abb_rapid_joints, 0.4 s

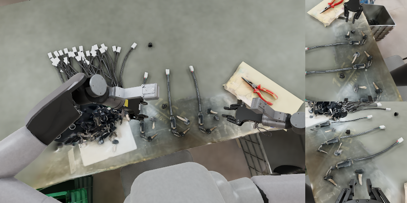R joints 34 111 -86 -112 62 -29 35, 272 -307 65, 47 71 -53, 83 -56 -2, 25. L joints -97 48 95 -110 -49 36 -59, 337 15 168, -13 -52 -84, -97 25 0, 42. Camera 119 39 997, 28 -7 -96, -25 -97 0
T_ROB_R: MoveAbsJ [34.5,110.8,-86.5,-111.9,61.5,-28.9,34.8], vmax, fine, tool0;
T_ROB_R: g_MoveTo 25.0;
T_ROB_L: MoveAbsJ [-97.1,47.6,95.5,-109.6,-49.0,36.2,-58.7], vmax, fine, tool0;
T_ROB_L: g_MoveTo 41.9;

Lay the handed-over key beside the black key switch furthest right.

T_ROB_R: MoveAbsJ [36.9,123.5,-81.7,-116.1,69.4,-27.4,45.7], vmax, fine, tool0;
T_ROB_R: g_MoveTo 24.8;
T_ROB_L: g_MoveTo 41.7;
